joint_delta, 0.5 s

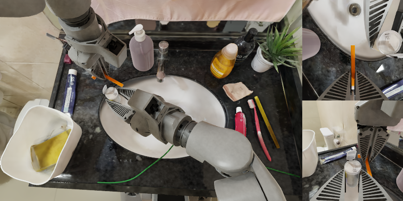R joints -87 0 -25 -109 -22 -37 45, 504 177 73, 46 76 -46, 87 -50 3, 31. L joints -8 33 117 -70 -11 9 -69, 586 227 54, 0 8 -100, -90 43 4, 8. Camera 332 44 550, 33 5 -94, 5 -100 -4

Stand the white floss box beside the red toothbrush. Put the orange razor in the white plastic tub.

R305478637303511516469494 L376556540408503338463494
